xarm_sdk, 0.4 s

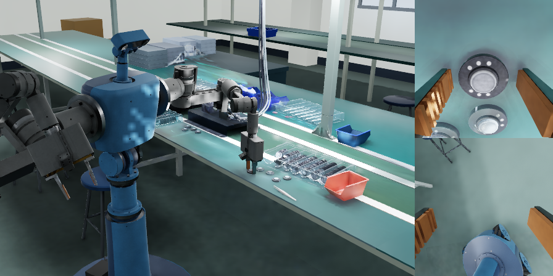R 318 -485 303, 49 3 -87, -54 -77 -33, 68. L 345 433 15, 0 1 -100, -80 59 0, 47. Base. Camera 1140 -1194 815, -50 80 -34, 85 53 0
right.set_servo_cartesian([318.3, -485.1, 302.6, -159.2, -21.5, -43.1])
right.set_gripper_position(850)
left.set_servo_cartesian([344.8, 433.5, 15.4, 179.8, 0.3, -126.5])
left.set_gripper_position(592)
base.move(0.0, 0.0, 0.0)

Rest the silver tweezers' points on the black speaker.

left.set_servo_cartesian([345.5, 433.0, 36.9, 179.8, 0.3, -126.5])
left.set_gripper_position(581)
